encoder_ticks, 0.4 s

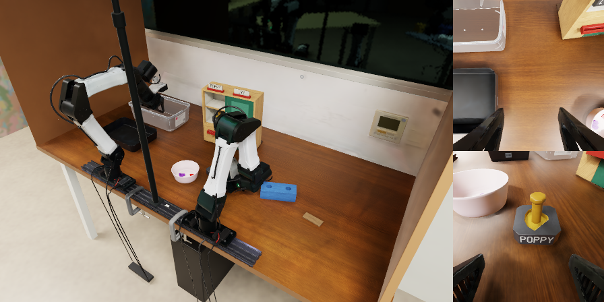R joints -8 112 32 -3 -67 -81, 263 -129 23, 19 91 -38, 98 -20 1, 91. L joints 0 68 66 -58 -1 -1, 290 248 232, 50 1 -87, 0 -100 -1, 56. Camera -598 -742 901, 67 47 -57, 57 -82 -1
1954,3320,2417,2019,1281,1126,91,2051,2820,2800,1386,2034,2038,56

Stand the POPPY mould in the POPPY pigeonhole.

1944,3325,2407,2089,1228,1183,92,2051,2820,2800,1386,2034,2038,57
